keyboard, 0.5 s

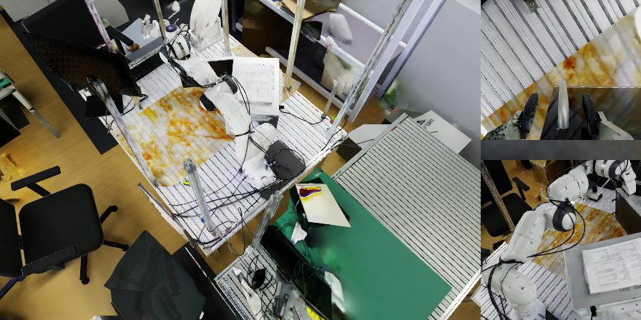R -391 1524 1493, -2 99 14, 99 1 12, 54. Camera 1745, 0 89 46, 100 0 0

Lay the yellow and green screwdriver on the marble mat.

> r50 i13 j1
